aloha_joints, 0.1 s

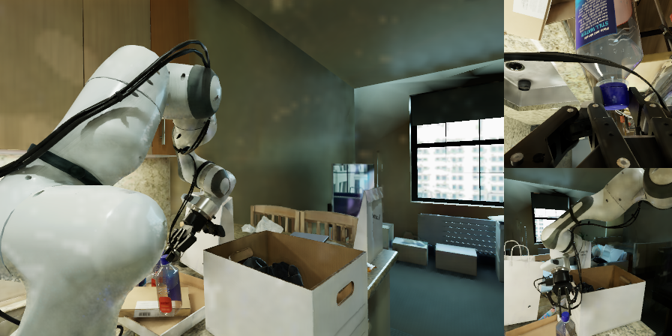R joints 19 30 10 -101 23 95 -145, 383 341 232, -69 13 -71, -23 -97 4, 30. Camera -101 -350 510, 81 59 0, 59 -81 -1
[0.339, 0.524, 0.178, -1.759, 0.404, 1.655, -2.528, 0.34]

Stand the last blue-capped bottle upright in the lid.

[0.336, 0.558, 0.197, -1.775, 0.411, 1.683, -2.584, 0.00]
